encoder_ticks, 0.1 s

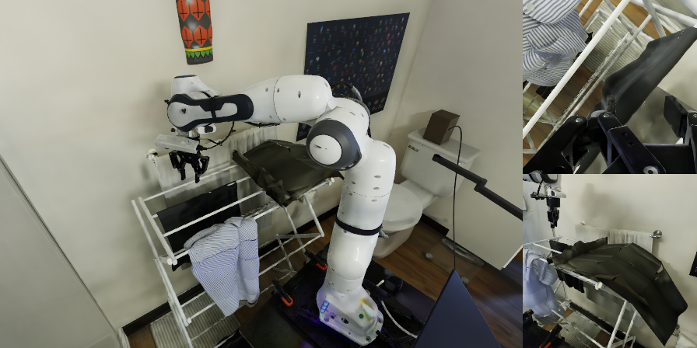R joints 16 3 -1 -103 10 105 72, 546 181 370, -6 16 -98, 87 48 3, 47. Camera -177 556 964, 56 -57 -60, -71 -70 0
2229,2079,2031,876,2159,3240,2866,47

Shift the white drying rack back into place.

2259,2132,2058,944,2106,3210,2786,48
